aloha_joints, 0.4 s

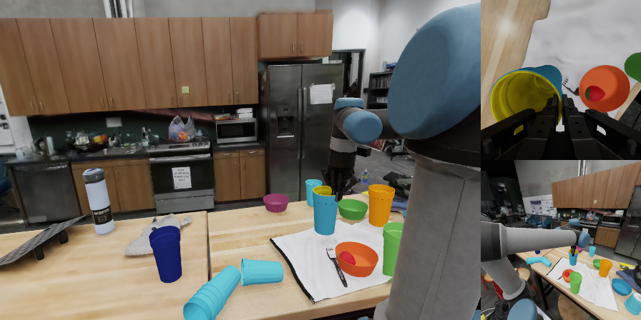R joints -203 -95 110 -108 -87 47, 476 -43 202, 7 3 -100, -94 -34 -8, 4. Camera -152 428 540, 93 -24 -27, -26 -96 -6
[-3.546, -1.660, 1.924, -1.893, -1.517, 0.821, 0.05]

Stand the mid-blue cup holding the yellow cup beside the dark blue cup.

[-3.512, -1.677, 1.905, -1.866, -1.518, 0.854, 0.01]
